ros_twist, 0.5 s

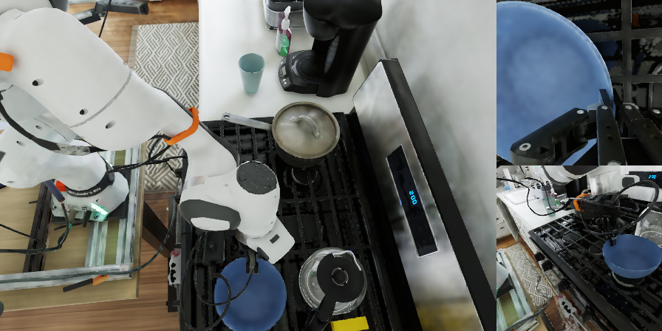R 419 -259 90, -3 -21 -98, 10 97 -21, 5. Camera 395 -406 905, 5 45 -89, 100 -9 0

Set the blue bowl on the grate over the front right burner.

twist: {linear: {x: 0.000, y: -0.001, z: 0.000}, angular: {x: 0.00, y: 0.00, z: 0.00}}
gripper: {position: 0.000}
